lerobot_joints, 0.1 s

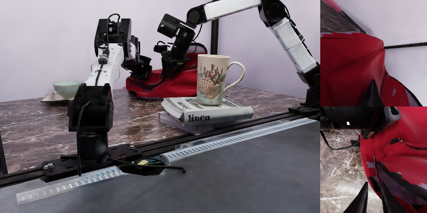R joints 53 126 110 -48 20 31, 385 -30 111, 51 10 -85, 23 -97 2, 28. L joints -34 154 129 3 22 -68, 566 -47 97, 51 -78 -35, 0 -41 91, 0. Camera -552 563 269, 83 -49 -25, -51 -86 -1
{"right_j1.pos": 53.1, "right_j2.pos": 126.1, "right_j3.pos": 110.3, "right_j4.pos": -48.1, "right_j5.pos": 19.7, "right_j6.pos": 31.4, "right_grip.pos": 30, "left_j1.pos": -33.8, "left_j2.pos": 153.7, "left_j3.pos": 128.9, "left_j4.pos": 2.7, "left_j5.pos": 21.6, "left_j6.pos": -68.4, "left_grip.pos": 0}

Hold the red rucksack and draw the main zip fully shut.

{"right_j1.pos": 52.9, "right_j2.pos": 122.0, "right_j3.pos": 108.4, "right_j4.pos": -48.2, "right_j5.pos": 19.4, "right_j6.pos": 31.4, "right_grip.pos": 30, "left_j1.pos": -33.9, "left_j2.pos": 153.8, "left_j3.pos": 129.1, "left_j4.pos": 1.0, "left_j5.pos": 20.4, "left_j6.pos": -68.4, "left_grip.pos": 0}
